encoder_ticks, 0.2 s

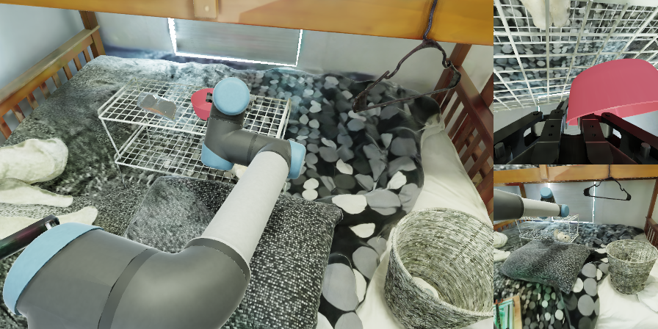R joints -140 -59 72 -154 -70 179, 714 -501 407, 72 -33 -61, 54 81 21, 9. Camera 10 -155 938, 61 -36 -71, -49 -87 1
460,1379,2871,300,1248,4087,9

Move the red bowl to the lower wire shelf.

455,1353,2891,309,1261,4080,0
